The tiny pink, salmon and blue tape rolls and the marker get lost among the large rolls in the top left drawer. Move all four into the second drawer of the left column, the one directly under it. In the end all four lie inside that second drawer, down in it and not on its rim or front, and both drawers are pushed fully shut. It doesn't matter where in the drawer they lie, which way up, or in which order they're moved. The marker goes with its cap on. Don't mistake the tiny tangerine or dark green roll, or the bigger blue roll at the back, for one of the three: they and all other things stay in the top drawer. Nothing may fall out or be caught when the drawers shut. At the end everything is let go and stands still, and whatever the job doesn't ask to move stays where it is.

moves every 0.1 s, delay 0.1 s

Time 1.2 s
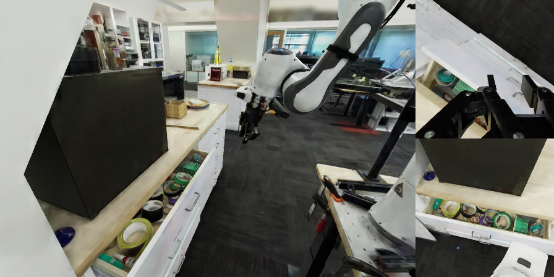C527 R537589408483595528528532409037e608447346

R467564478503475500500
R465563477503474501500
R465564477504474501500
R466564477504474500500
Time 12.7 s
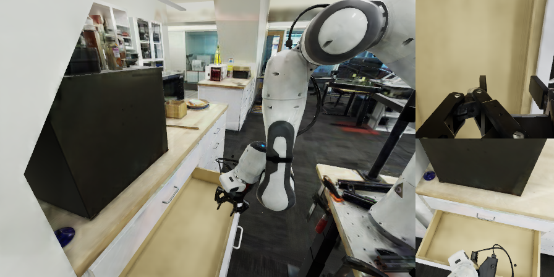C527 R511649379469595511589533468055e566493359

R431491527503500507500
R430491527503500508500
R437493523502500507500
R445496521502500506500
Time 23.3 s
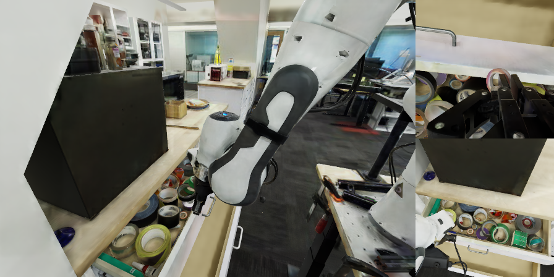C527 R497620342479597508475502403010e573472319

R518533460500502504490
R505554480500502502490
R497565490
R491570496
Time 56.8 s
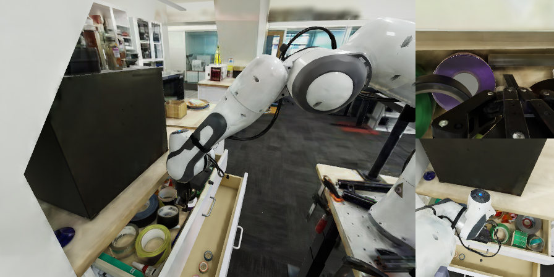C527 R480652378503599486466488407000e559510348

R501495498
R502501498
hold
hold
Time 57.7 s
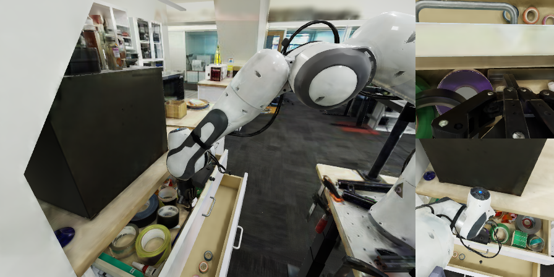C527 R486650376514598484466490407000e559509347

R508506499500500495500
R503509501
R497506501
R498502501500500501500
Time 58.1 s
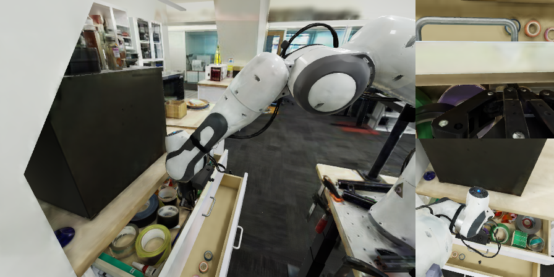C527 R488653375518597484466491407000e558510347

R494499502500500503500
R493500502500500504500
R492501502500500505500
R491501502500501505500
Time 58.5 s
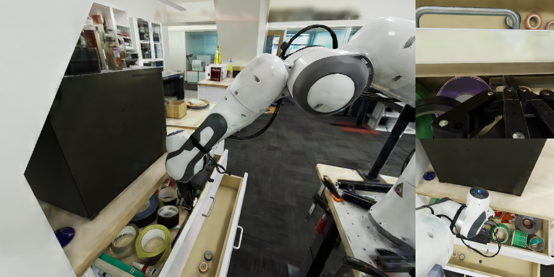C527 R485653376513598485466490406000e558511347

R490501502501501505500
R491500502500500505500
R493500500500500504500
R495500501500500503500
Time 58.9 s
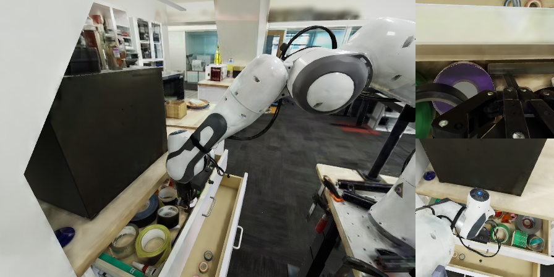C527 R482653377506599485466488407000e559511348

R497494501
R499489499
R507490498500500498500
R513494496501500496500
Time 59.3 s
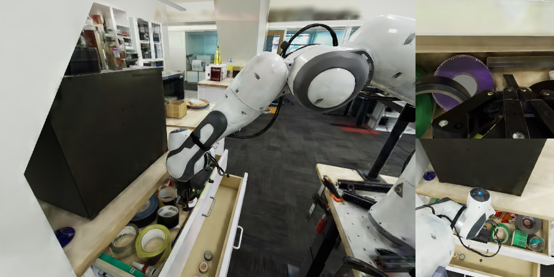C527 R481650377505599485466488407000e559509347

R513501497502500496500
R509503498502500497500
R505505500
R502507502
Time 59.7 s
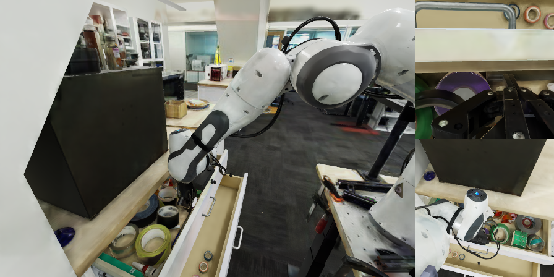C527 R485651376509599487466491406000e559508346

R499506501
R496503501
R494500502499500501500
R493500502499500502500
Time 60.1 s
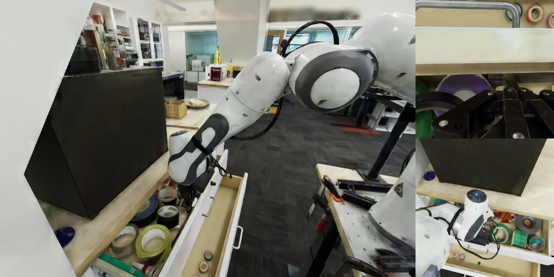C527 R484652376509599487466491406000e558509346

R494501502
R494501501499500501500
R496496499
R498490500
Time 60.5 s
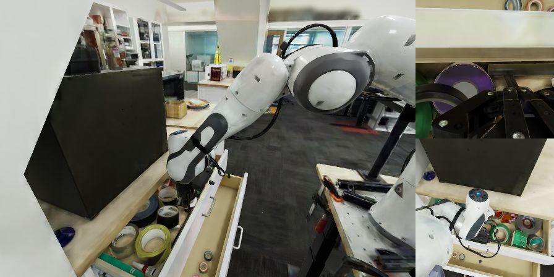C527 R482652377507599486466489406000e559510347

R500491500
R502495499
R502501500
hold
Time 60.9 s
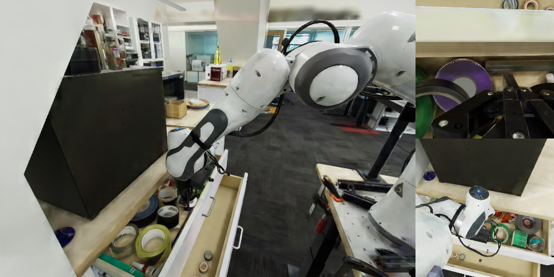C527 R482650377507599486466489407000e559508347

hold
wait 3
R508499500499500496500
R516497500499500491500
R516499500499500491500
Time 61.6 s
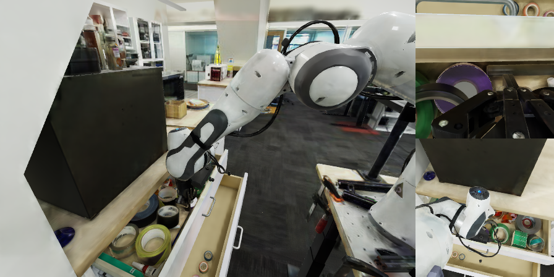C527 R486650377513598485466490407000e559509347

R510502500499499494500
R505508500
R502509501
R499506500
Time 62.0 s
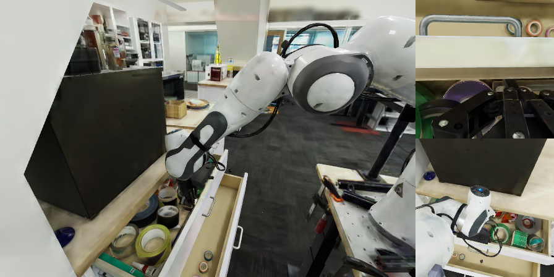C527 R488652377518597484466491406000e558511347

R499505499
R499503500
R500503500
R500502500
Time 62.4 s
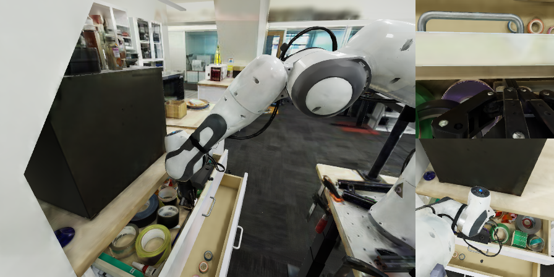C527 R488653377518597484466491406000e558512347

R500502500
R500502500
R500502500
R500502500
R500502500
R499503498
R498503497
R496503496501501503500
R494503496502501505500
R494504496502501505500
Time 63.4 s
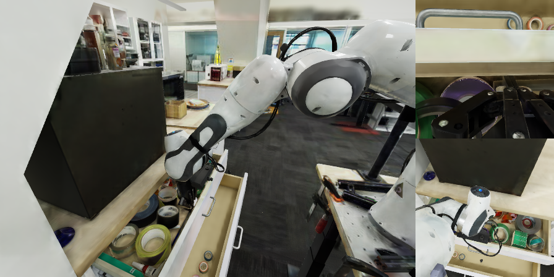C527 R486653377515598485466491406000e558512347

R495504496501500504500
R495504497500500503500
R496504498500500503500
R499504498
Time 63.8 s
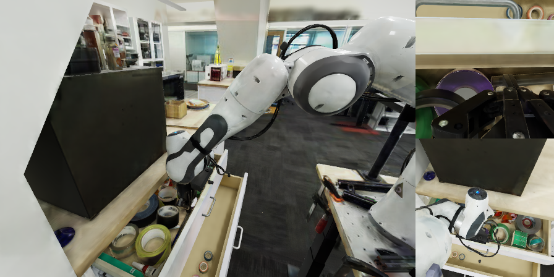C527 R484653376511598487466491406000e558511346

R500503498
R501503498
R501503498
R501503498
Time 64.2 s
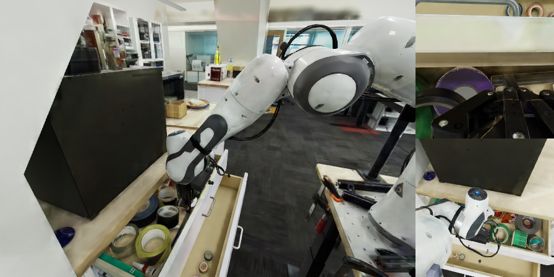C527 R484653376511599487466491406000e558511346

R501503498
R501503498
R501503498
R499503498500500502500
R497503498
R496503498499501504500
R495503499499501504500
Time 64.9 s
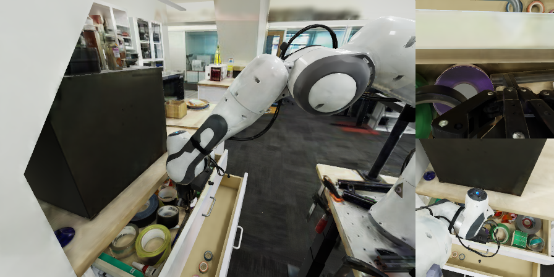C527 R482653377508599487466490406000e558511347

R494503500499500504500
R495503500499500503500
R495503500
R496503500
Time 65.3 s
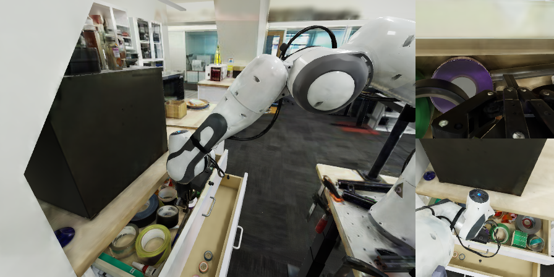C527 R480653377504599486466488407000e559511348

R498500500
R498497500
R500492500
R500488500
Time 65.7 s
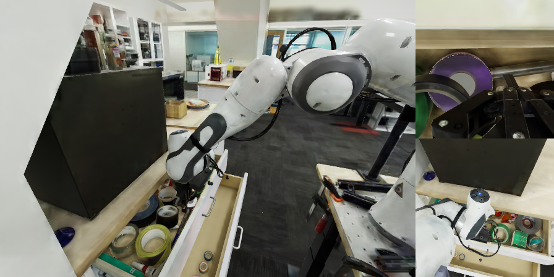C527 R479652377503599486466487407000e559511348

R501490500
R502495499
hold
hold
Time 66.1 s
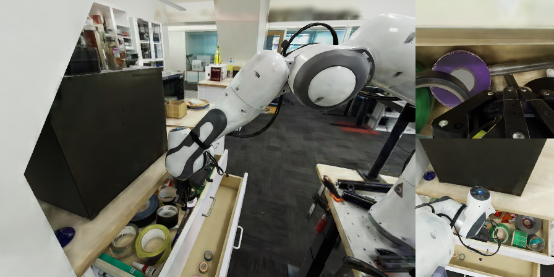C527 R479650377504599485466487407000e559509348

hold
hold
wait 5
R505500499500500499500
R510501499501500497500
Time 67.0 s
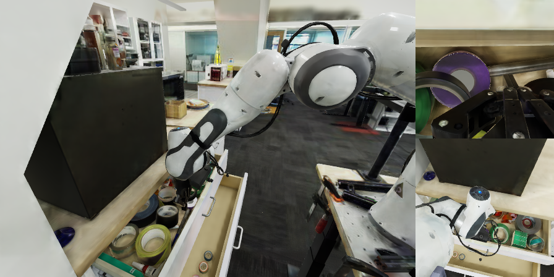C527 R480650377504599485466488407000e559509347

R510503499501500497500
R507505499500499497500
R503508499
R501511501
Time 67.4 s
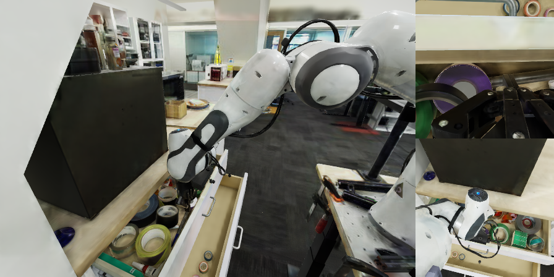C527 R483651377508599486466490406000e559508347

R497508500500500501500
R496503500
R495503500500501502500
R494503500499501502500
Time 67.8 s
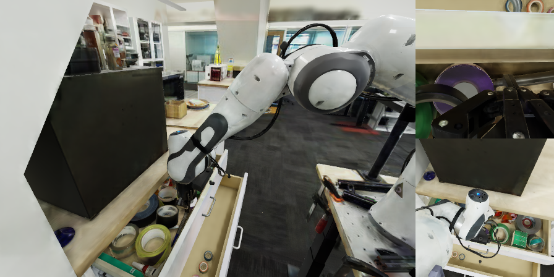C527 R482653377507599487466490406000e559510347

R495503500
R496503500499500502500
R497500500
R497498500
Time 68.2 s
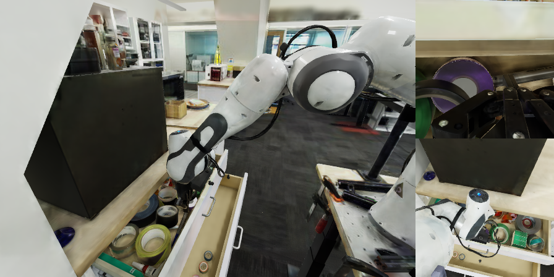C527 R481653377504599487466489407000e559510347

R499494499
R499491499
R501493499
R501498499
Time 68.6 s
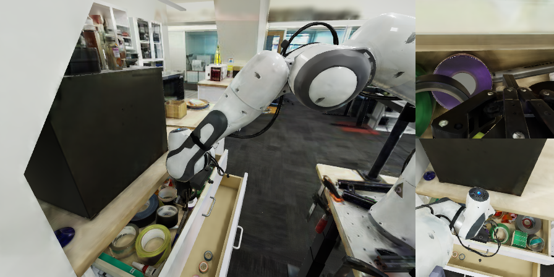C527 R480650377504599486466488407000e559509347

hold
hold
hold
hold
R499496501499489501518
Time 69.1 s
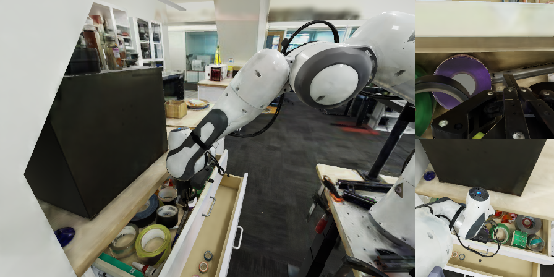C527 R480650377504599486466488407000e559508348

R500490501498478502518
R500485502498466503515
R501483503498458504505
R501486501498455504500
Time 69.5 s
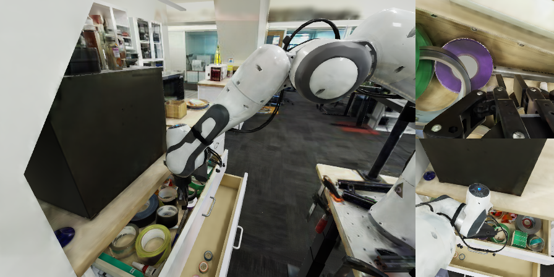C527 R480645378506599487514486402018e560506350

R501489501497454504500
R501490502497454504500
R500491502497455504500
R500492502498456504500
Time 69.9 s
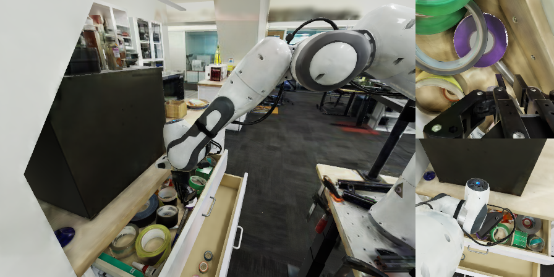C527 R480641379509599488574486434018e562503354

R500493501498456504500
R501494501498466503500
R501495501498476503500e506496513
R501497500499488501500e504497509
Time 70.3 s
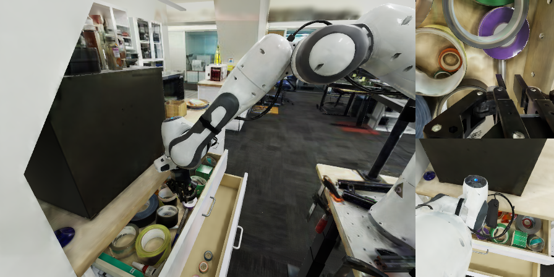C527 R479639379509599490598489481018e563502358

R501499499500497501500
hold
hold
hold
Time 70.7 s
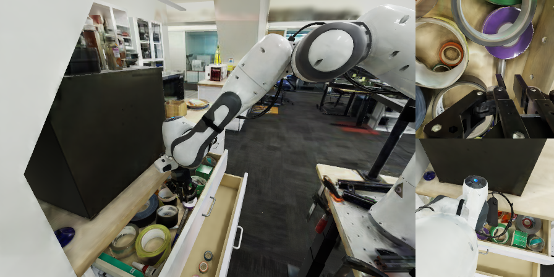C527 R479640379508599490598490482018e564501359

R501498501
hold
hold
hold
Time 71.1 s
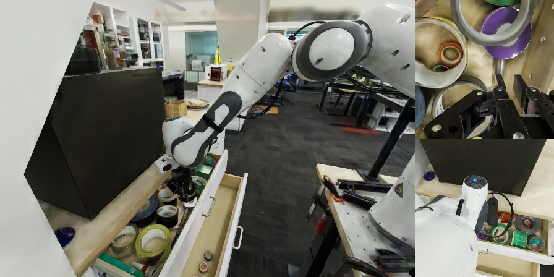C527 R480639379508599491598490482018e564501359

hold
R500509500501500498500
R500518499502501497500
R499526498503501497500
R499526498503501497500
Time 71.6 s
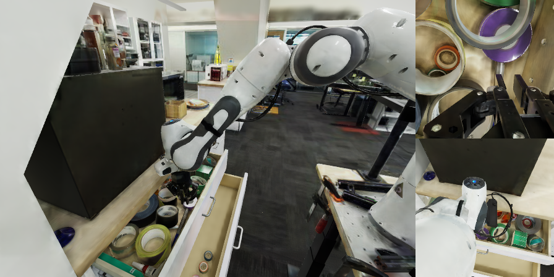C527 R480645378512599493597487481018e563505358

R500519500
R500514501
R500512501
R500512500
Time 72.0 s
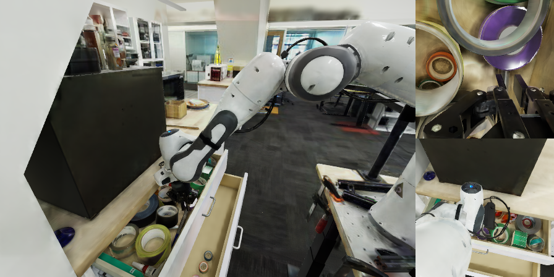C527 R481651378514599494597486480018e561512357

R499511500
R499508500
R499503500500500500482
R499501500500500500482
